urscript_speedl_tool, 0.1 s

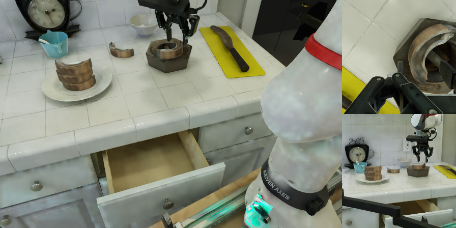R 25 398 768, 5 99 10, -87 -1 50, 55. Camera 714, 1 69 73, 100 -1 0

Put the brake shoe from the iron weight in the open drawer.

speedl(in_tool([0.000, 0.000, 0.000, 0.00, 0.00, 0.00]), a=5)
rq_move(96)
